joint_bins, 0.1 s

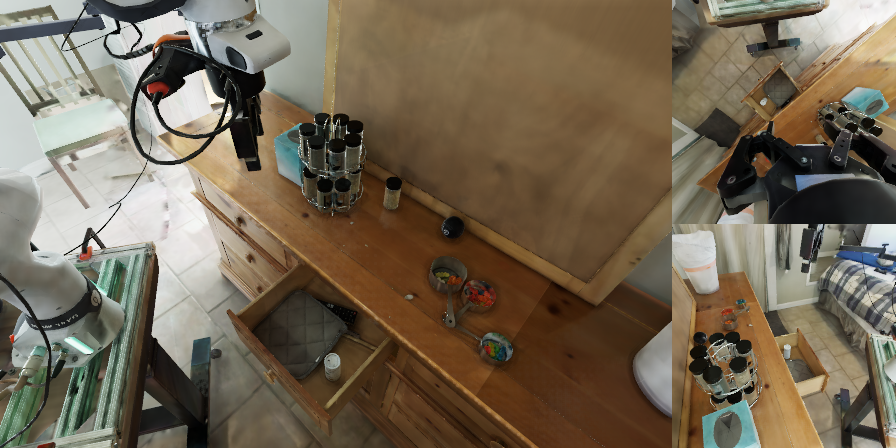R joints 1 -23 1 -123 2 102 9, 443 17 376, 5 4 -100, 13 99 5, 86. Camera 465 -495 736, 15 66 -74, 98 -22 0

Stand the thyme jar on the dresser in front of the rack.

131 131 129 130 128 129 122 255
